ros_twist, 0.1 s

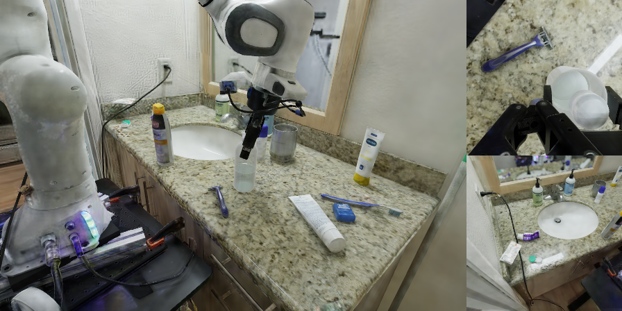R 361 -215 114, -13 22 -97, 85 52 0, 56. Camera -99 -579 382, 67 60 -44, 67 -74 3

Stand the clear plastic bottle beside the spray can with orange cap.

twist: {linear: {x: -0.023, y: 0.034, z: 0.121}, angular: {x: 0.00, y: 0.00, z: 0.00}}
gripper: {position: 0.017}
